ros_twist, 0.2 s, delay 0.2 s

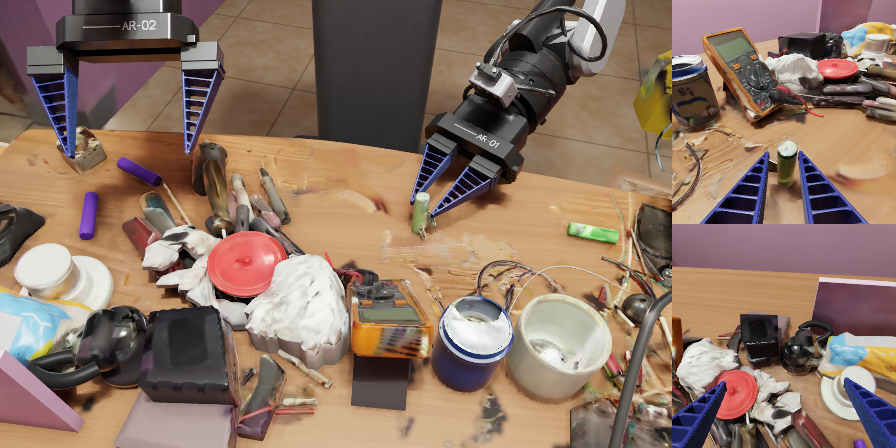R 345 -222 184, 82 11 -56, 14 -99 0, 103. L 263 60 44, 79 -58 -22, -59 -81 0, 28. Camera 674 4 501, -63 -8 -78, -11 99 -1

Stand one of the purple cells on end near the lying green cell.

right_twist: {linear: {x: 0.000, y: 0.000, z: 0.000}, angular: {x: 0.00, y: 0.00, z: 0.00}}
right_gripper: {position: 0.103}
left_twist: {linear: {x: -0.009, y: 0.038, z: 0.050}, angular: {x: 0.08, y: 0.13, z: 0.06}}
left_gripper: {position: 0.039}
